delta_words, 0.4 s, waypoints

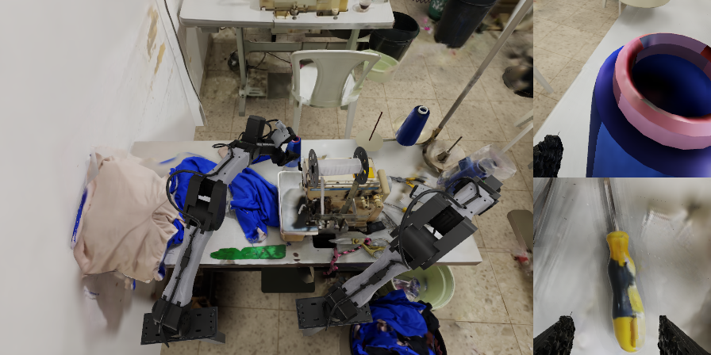R 493 875 393, -8 95 30, 58 -20 79, 54. L 81 866 651, 85 45 28, 32 -2 -95, 75. Camera 946, -1 85 52, 100 2 0

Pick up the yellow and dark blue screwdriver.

R left 4 down 40 away 16 tipnear 2 ccw 6 tipright 1 close 3 L left 8 up 12 near 4 tipright 1 open 1
